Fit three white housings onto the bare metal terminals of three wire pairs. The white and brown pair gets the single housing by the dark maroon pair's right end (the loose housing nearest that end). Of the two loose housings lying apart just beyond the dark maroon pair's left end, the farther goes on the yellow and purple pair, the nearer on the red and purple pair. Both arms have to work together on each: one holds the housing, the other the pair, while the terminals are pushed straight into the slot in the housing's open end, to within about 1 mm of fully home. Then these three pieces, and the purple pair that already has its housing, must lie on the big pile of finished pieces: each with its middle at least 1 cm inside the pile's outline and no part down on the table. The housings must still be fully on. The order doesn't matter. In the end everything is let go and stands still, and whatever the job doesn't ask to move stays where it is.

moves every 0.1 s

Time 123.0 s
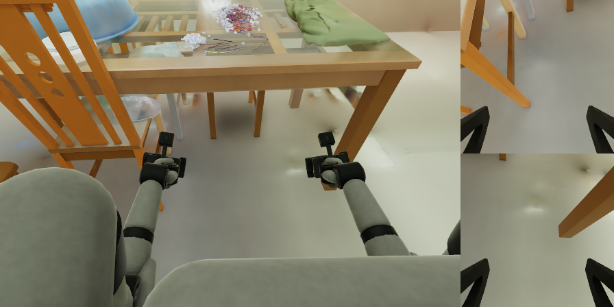C546 R580657385511565575598480503089e571605267 L441656385487565575598521499089e452604266

R494480490499500501500 L506480490499500499500 B500500501
R489459481498500501500 L513462479497500498500
R486447478499500501500 L515451476
R486452475498500501500 L514456473497500499500
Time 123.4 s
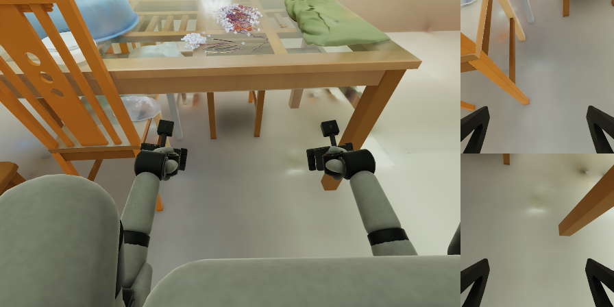C546 R576640379510567574598482503089e572606262 L446638379488566574598519499089e451606262

R486456472497501501500 L514458471496499498500
R486455473497501501500e493504493 L514457472496499498500e507505493
R485451475497500502500 L514454475497500498500e509503499
R485450477498500502500 L515454476498500497500
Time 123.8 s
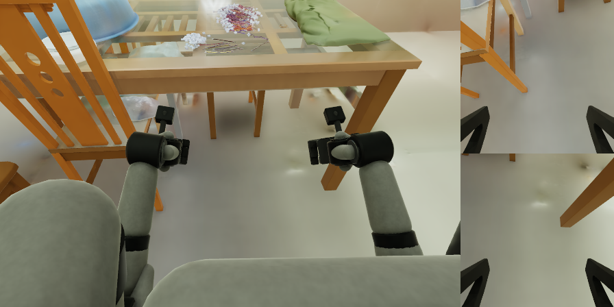C546 R570624369510571570598483504089e571607260 L450622369488570571598518498089e452607260

R486450477498500502500 L516453476498499497500
R484448478499501502500 L516452477500500498500
R492467488 L509468489499500499500
R494469488501499501500 L506470489501501499500
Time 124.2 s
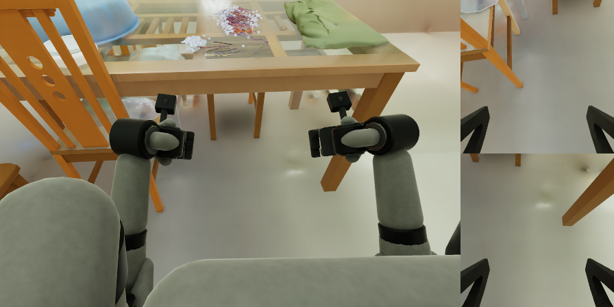C546 R568606363508572569599485504089e575603264 L460605362490571570599515499089e456603262

R495477488497500501500 L505478489497499499500
R492471492500498502500 L509472493500503498500
R495478494498499501500 L507482493497502498500
R496484491497501500500 L506485491497499499500
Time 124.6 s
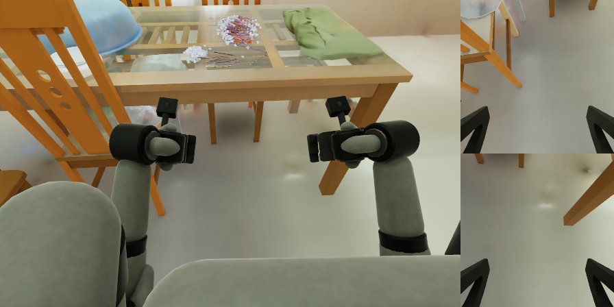C547 R564608363506572569599486506089e573604264 L459607360490572569599515499089e455604261

R497491490497502500500 L503491491496498500500
R494480494498500501500 L510483495498502498500
R494478494498500501500 L508480495498501498500
R496482492498501500500 L506484492497499499500
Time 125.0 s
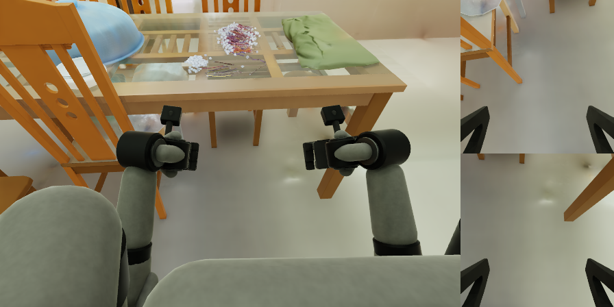C547 R565618357507574566599487504089e572611258 L463617356491574567599515498089e459611257

R499489491499502500500 L503491490499498500500
R493480493498500501500 L510481494498500498500
R494478492496500501500 L508481492496501498500
R497482493500501500500 L505483493499500499500
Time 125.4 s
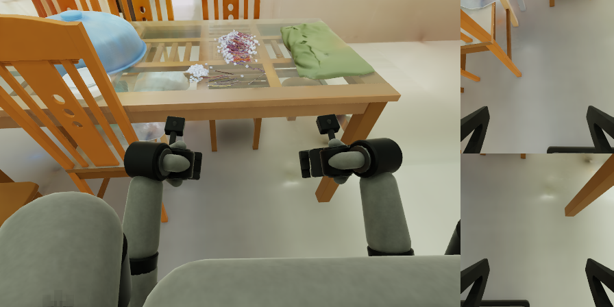C547 R562618353507576565599488504089e569607254 L464617352490576565599513499089e460607253

R501489493502501500500 L503490493502500499500
R493479491496500501500 L510479494497500499500
R495479491496500500500 L507482490495500500500
R496480496503500501500 L506482494501500498500
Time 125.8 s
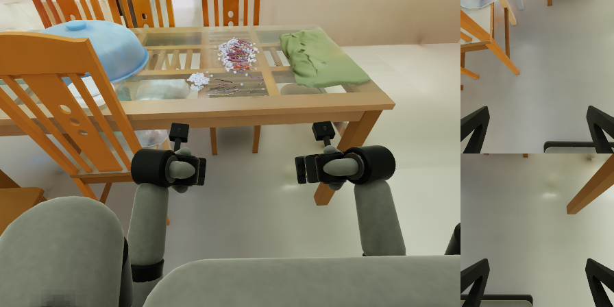C547 R558623352505577564599489505089e567610252 L465622350491577564599512500089e462610250

R502491493503501500500 L501490493503500499500
R496482489495500500500 L506483490494501500500
R493478492497499501500 L507481492496500499500
R496478495504500501500 L506480496503500499500
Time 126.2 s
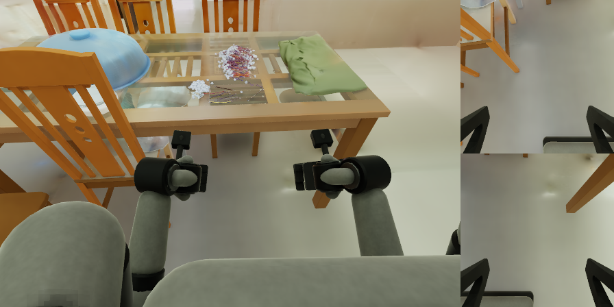C546 R557623351507577563599489503089e564606249 L465622351492577563599512498089e459606249

R500490493503501500500 L501490494504500500500
R494482489494500499500 L507484489494500500500
R495479492497500499500 L507482491496500499500
R497478495504501501500 L507480495504500498500
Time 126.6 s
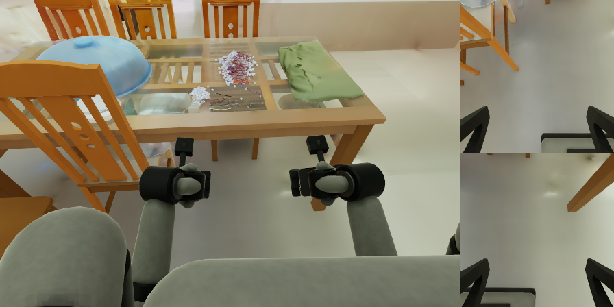C546 R556632350505578563599490504089e566613248 L468632349491578562599511500089e463613247

R495476491498501500500 L508475493498500499500
R497480487496501499500 L507483487495500499500
R498477493503500501500 L506480494503500498500
R503488494504500500500 L501488492504500499500
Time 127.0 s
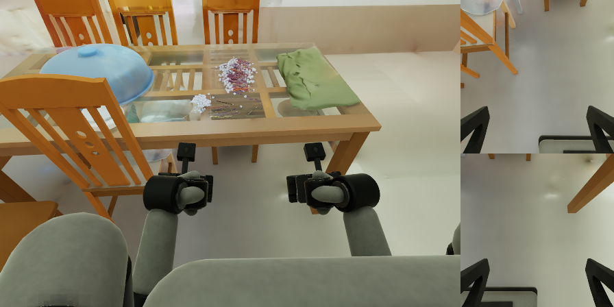C546 R556633346505578563599490504089e567610243 L471632345492577563599510501089e465610241

R498483491499495500500 L508486490497506500500
R496481493499495501500 L508483493499505499500
R497471498500493500500 L513473498500509498500
R499476495501495500500 L510479494500506499500
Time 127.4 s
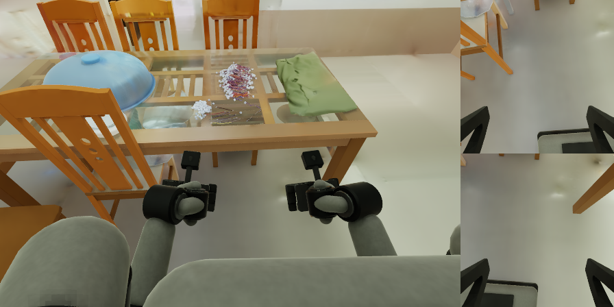C547 R552636341498579562599492513089e573608238 L473635339498578562599509493089e458608235

R501485502502490500500 L507489500501510500500
R505493511503484500500 L510495510502516498500
R504498514502480501500 L511503512501521499500
R505500514502480501500e540479510 L509500515502520499500
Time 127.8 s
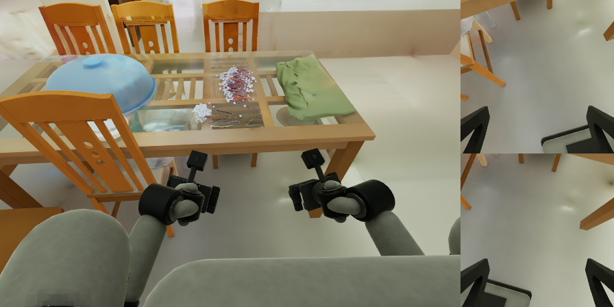C547 R557639346483576563594494532089e591604241 L481639345514576563595508470089e449605240

R503500509502480502500e538477507 L510501510502520498500e467482512
R505501505502480501500 L511501505501520498500e469480510
R503501498501480501500 L510501499501520498500
R502500493500480501500 L510502495500520499500
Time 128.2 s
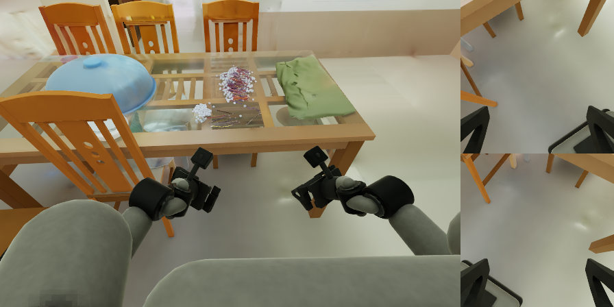C547 R558638348464573558582495557089e605594243 L486638347533574559584506445089e436597244

R499501486500479501500 L512501488500521498500
R499502482499480501500 L512502484499521498500
R498504476498480502500e527467497 L511502481499520498500
R498503475498480502500e525466498 L511500482499520498500e474468509
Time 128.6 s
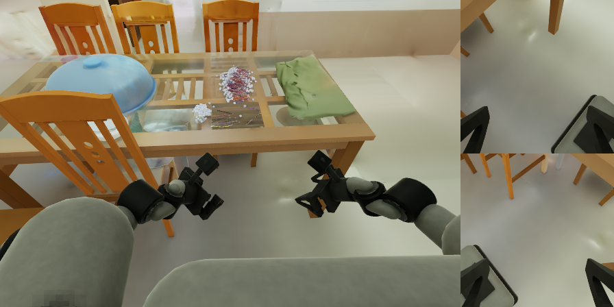C547 R557637343447571546563496577089e615583242 L491638342551572547565503424089e427588245

R501503483498487500500 L506501487499512499500e481475510
R499503484498489500500 L503501489499510500500
R497501484499487502500 L506501488499512499500
R498502484499487501500 L508501487499513499500
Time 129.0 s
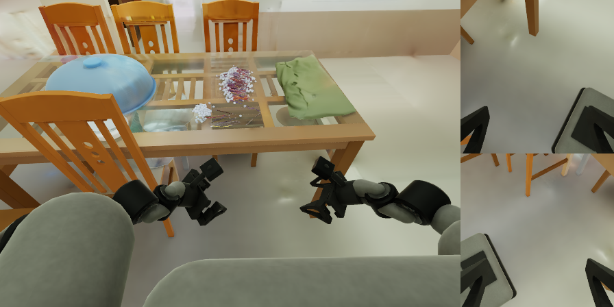C547 R557637338439571536549497587089e619576242 L494638337560571537551502414089e421581248

R499503489498493500500 L503501493499507500500e492485508
R498502490498494500500e507486505 L503501493499506500500e492484509
R499501490499493501500e508484505 L502500494500506500500
R500501490499492501500 L503500494500507499500
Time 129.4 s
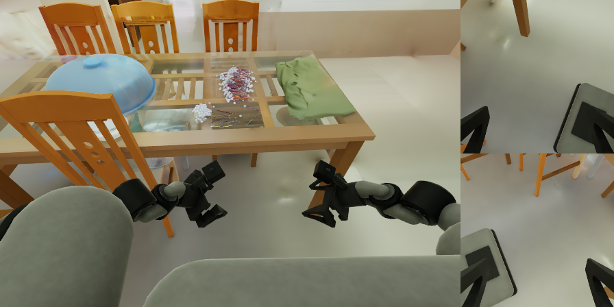C547 R556637335436571530541498591089e622572244 L496637335563571531543502410089e419576251

R499501489498492501500 L505501491499508499500
R498501489499492501500 L504502491498508499500e495487508
R499501491499494500500 L502501493499506500500e495486509
R500502493499497500500 L499500498
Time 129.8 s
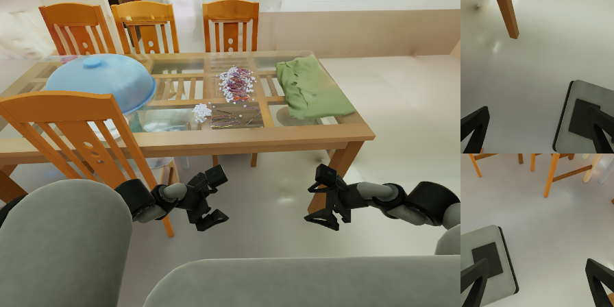C547 R556637332433570524533499594089e623570244 L498638333566571525535501406089e417573253

R500501496e502494503
R499501497e502495503 L501501497
L501501497
L501501497
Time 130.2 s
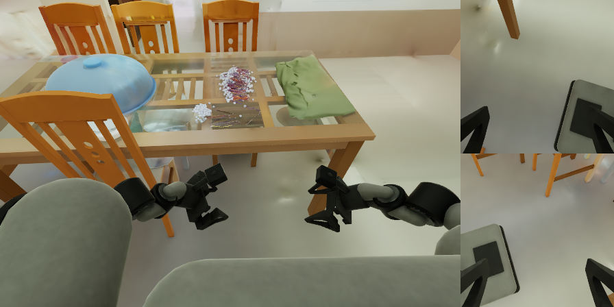C547 R556638331433570523532500595089e623569245 L497638333566571525534501406089e417572253

L500501498
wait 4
B505500501
B510499501
B515499500
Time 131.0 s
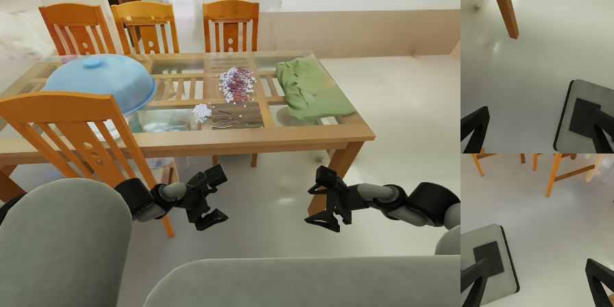C547 R556638331433570523532500595089e623568245 L497638333566571525534501406089e417572253

B518499500
B519498500
B519498500
B519498500
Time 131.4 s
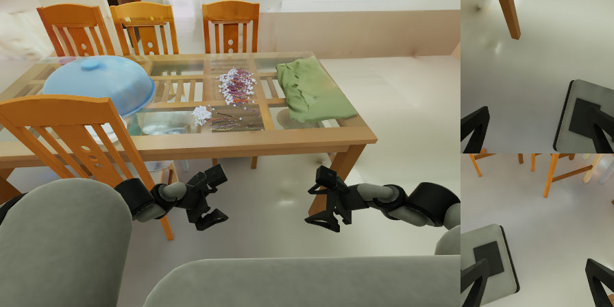C546 R553637332433570524533500594089e619568245 L494637335566571524533501406089e413572256

B519498500
B519498500
B519498500
B520498500
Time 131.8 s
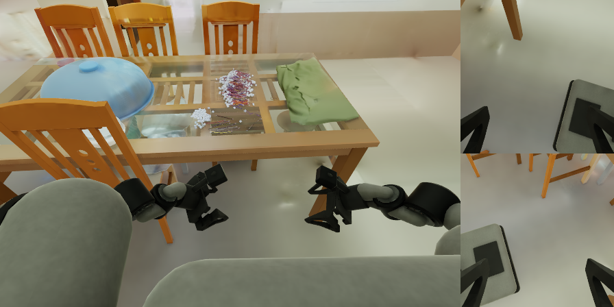C546 R552637331433570523532500595089e619567245 L494637333566571524534501406089e413571253

B520498500
B520497500
B519497500
B519497500
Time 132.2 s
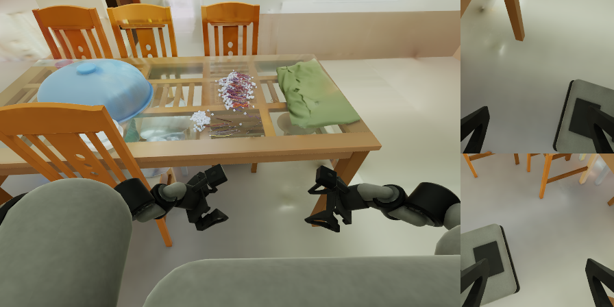C546 R553631329433570523532500595089e620562243 L495631331566571524534501406089e414565252

B519498500
B519498500
B519498500
B519498500
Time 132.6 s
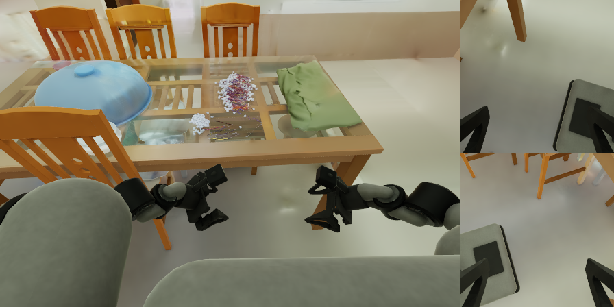C547 R551639326433570523532500595089e618570240 L492639328566571525534501406089e412574248

B519498500
B519498500
B519498500
B519498500
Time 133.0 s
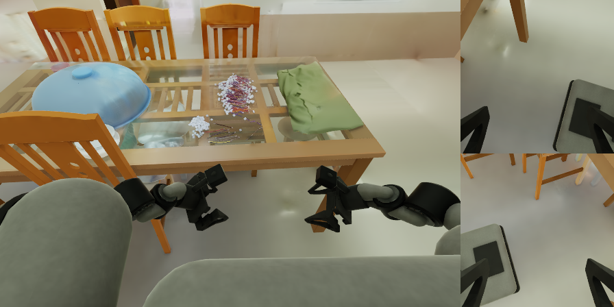C547 R552637330433570523532500595089e619568244 L494637332566571524534501406089e413571253

B519498500
B520498500
B520497500
B520497500
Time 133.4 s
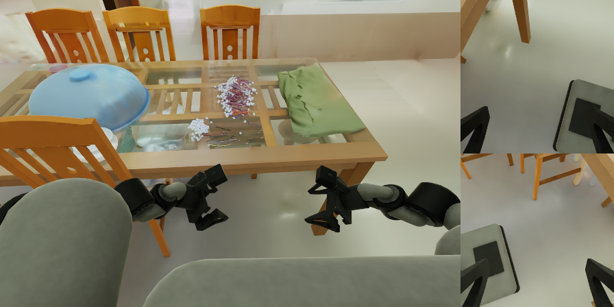C547 R551637330433570522531500595089e619567245 L492637331566571525535501406089e413571251

B519497500
B519498500
B519498500
B519498500
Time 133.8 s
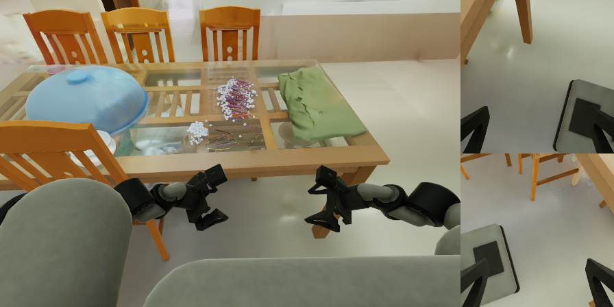C546 R552637331433570523532499595089e620568244 L494637332566571525534501406089e414572252

B519498500
B519498500
B519498500
B519498500
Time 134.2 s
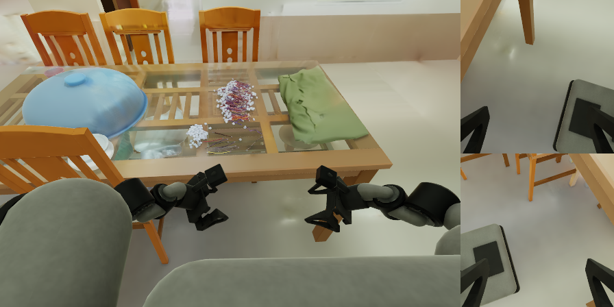C547 R553637332433570522531499595089e621568246 L495637333566571525535501406089e415571253

B519498500
B519498500
B519498500
B519497500
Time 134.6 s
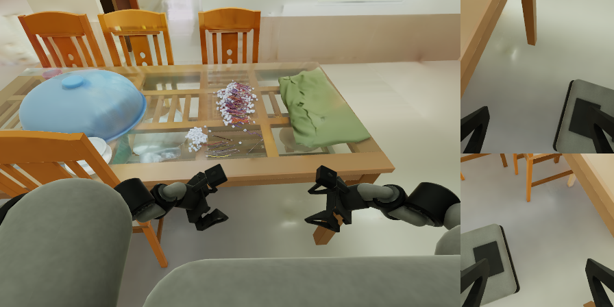C546 R554637329433570523532499595089e622568243 L496637331566571525534501406089e416572251

B519497500
B519497500
B519498500
B520498500
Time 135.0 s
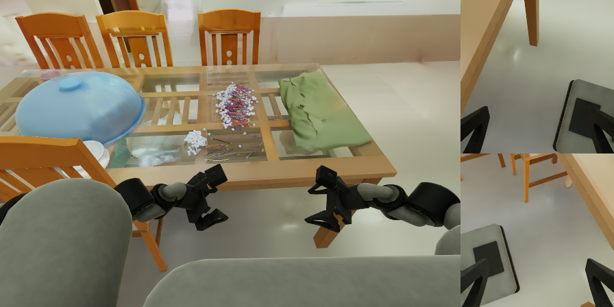C547 R552637333433570522531499595089e620568247 L493637333566571525535501406089e414572253

B520498500
B520498500
B519498500
B519498500
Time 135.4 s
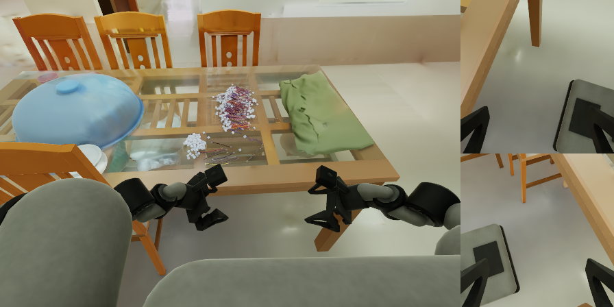C546 R552636330433570523532499595089e620566244 L494636331566571525534501406089e414570251

B519498500
B519498500
B519498500
B519498500
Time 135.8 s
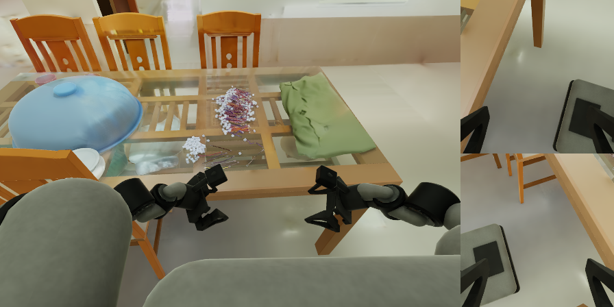C547 R556637332433570522531499595089e624567246 L497637333566571525535501406089e418571253

B519497500
B519497500
B519497500
B519498500
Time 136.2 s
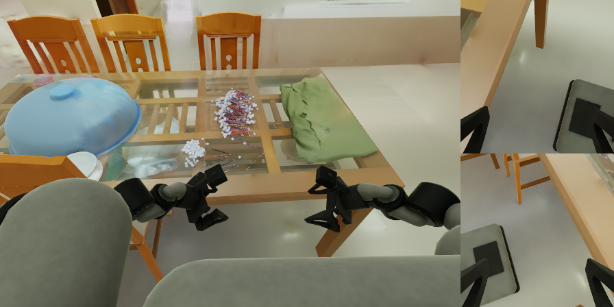C546 R552636331433570523532499595089e619566245 L493636333566571525534501406089e413570253

B520498500
B520498500
B520498500
B519498500
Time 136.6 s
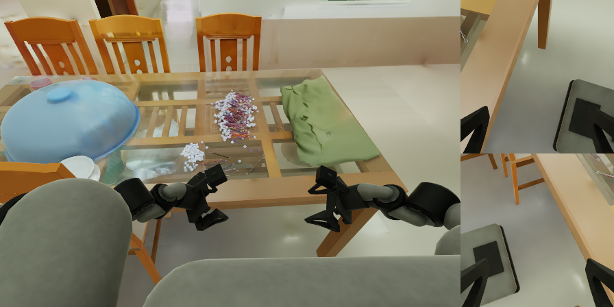C547 R553638331433570523532499595089e620568244 L494638332566571524534501406089e414572253

B519498500
B519498500
B519498500
B519498500
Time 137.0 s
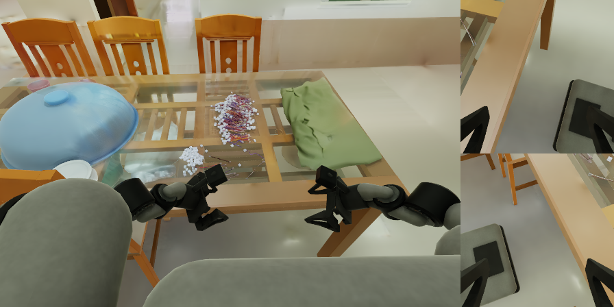C547 R552636330433570523532499595089e619566244 L493636332566571524534501406089e413570252

B519497500
B519497500
B519497500
B519498500
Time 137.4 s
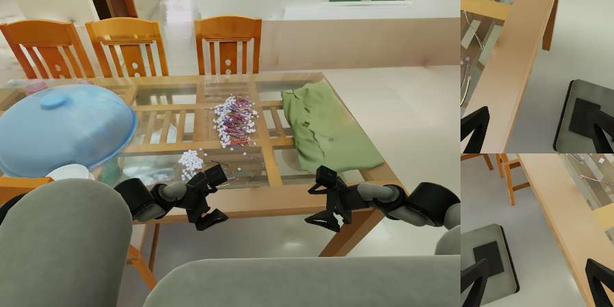C546 R551638332433570523532499595089e618568246 L492638334566571524534501406089e412572255

B519498500
B519498500
B519498500
B520498500
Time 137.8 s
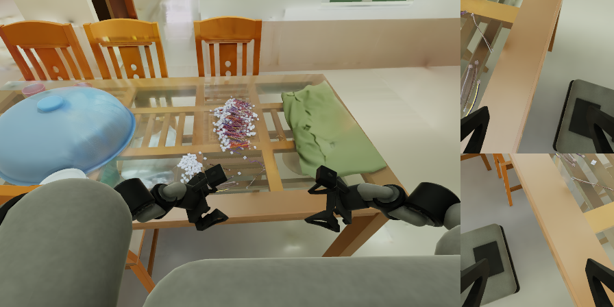C547 R547638334433570522531499595089e615568248 L489638335566571525535501406089e409572255

B520498500
B520498500
B519498500
B519498500
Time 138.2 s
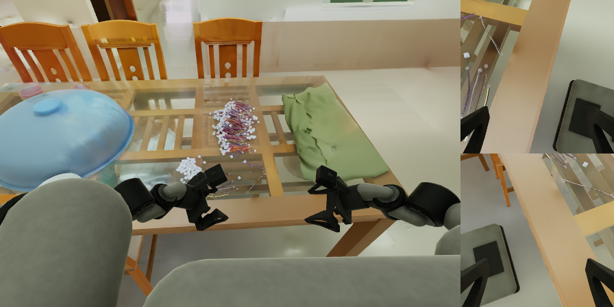C547 R551641331433570523532499595089e618571245 L492641332566571525534501406089e412575252

B519498500
B519497500
B519497500
B519497500
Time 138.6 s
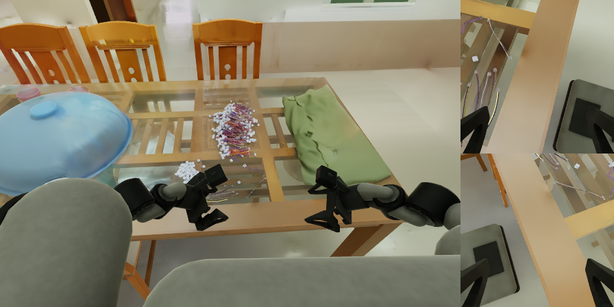C547 R552639330433570523532499595089e619570243 L493639331566571525534501406089e413574251

B519498500
B519498500
B519498500
B519498500
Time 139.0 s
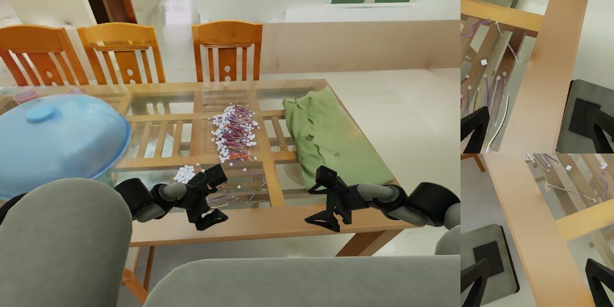C546 R552635332433570524533499594089e619565245 L494634334566571524533501406089e413569255

B519498500
B519498500
B520498500
B520498500
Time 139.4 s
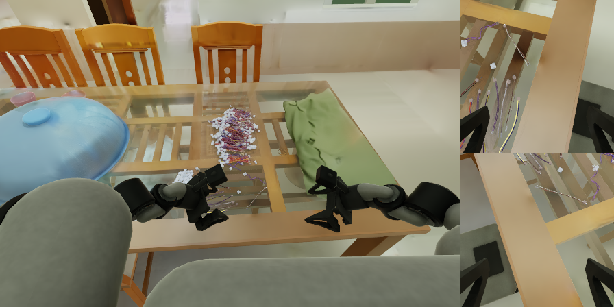C547 R551643331433570523532499595089e618574245 L492643333566571524534501406089e412577253

B520498500
B519498500
B519497500
B519497500
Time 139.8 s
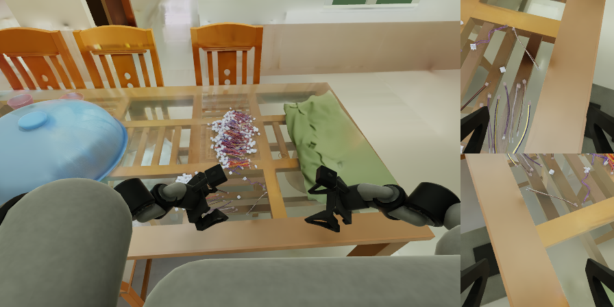C546 R553641334433570522531499595089e621572248 L495641335566571525535501406089e415575255

B519497500
B519498500
B519498500
B519498500
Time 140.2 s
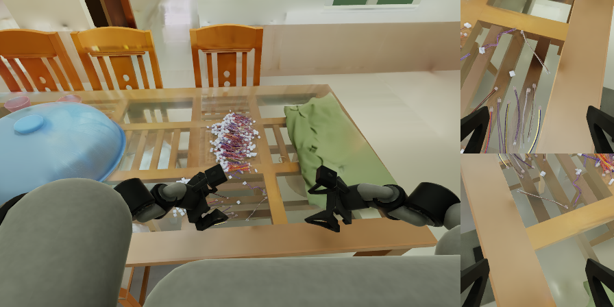C546 R557634330433570523532499595089e624565244 L498634331566571525534501406089e418568252

B519498500
B519498500
B520498500
B520498500
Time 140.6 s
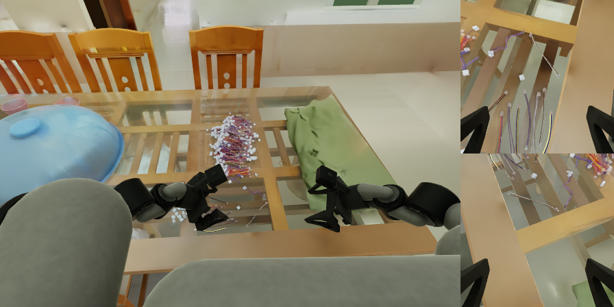C547 R552639329433570523532499595089e619570243 L493639330566571525534501406089e413574251

B520498500
B519498500
B519497500
B519497500
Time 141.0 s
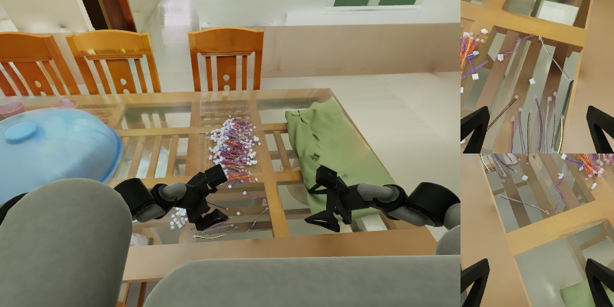C547 R552639330433570523532499595089e619570243 L493639331566571525534501406089e413574251

B519497500
B519498500
B519498500
B519498500
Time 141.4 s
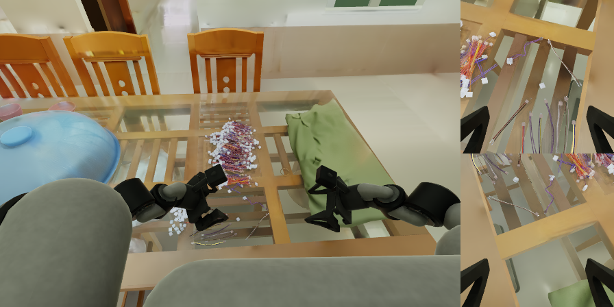C547 R553638330433570522531499595089e621569244 L494638331566571525535501406089e415573251

B519498500
B519498500
B519498500
B519498500
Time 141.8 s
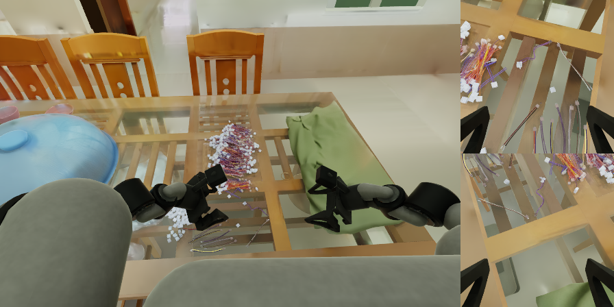C546 R550641328433570523532499595089e617572242 L491641329566571525534501406089e411576249

B520498500
B520498500
B520498500
B519497500
